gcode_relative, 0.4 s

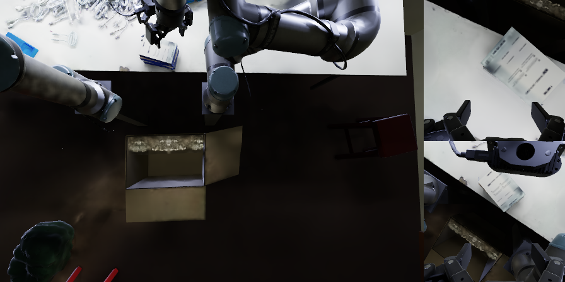R 114 -107 1048, 0 17 -99, 56 -82 -14, 87. L 276 -41 892, -12 -6 -99, -42 91 0, 88. Camera -246 -202 1634, 4 -7 -100, -1 -100 7

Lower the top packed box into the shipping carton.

T1 G91 G1 X-54.2 Y-10.9 Z-25.7 A-4.4 B2.2 C7.0 S87.1
